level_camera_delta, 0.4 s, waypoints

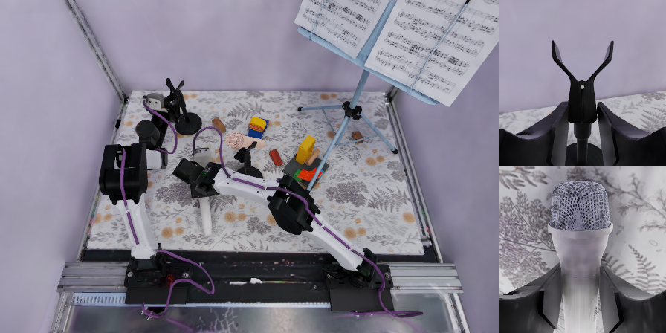R -176 965 461, -20 84 50, 97 12 19, 34. L -278 791 734, 23 -25 94, 97 -2 -24, 28. Camera 989, -1 87 50, 100 1 0

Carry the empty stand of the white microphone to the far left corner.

R497496500500499501526 L500499499501501499527
